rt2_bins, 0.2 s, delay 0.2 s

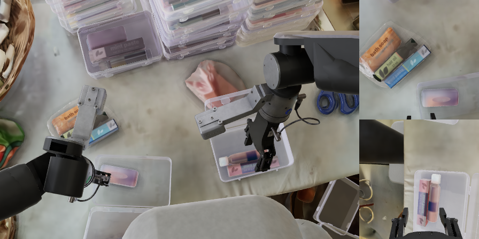R 216 -136 71, -40 17 -90, 91 8 -40, 56. L 222 194 62, 0 -1 -100, -35 -94 1, 35. Camera 108 35 1142, 18 -3 -98, -17 -99 0

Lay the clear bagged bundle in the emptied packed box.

0 128 150 128 128 121 120 52 137 130 130 126 127 109 37
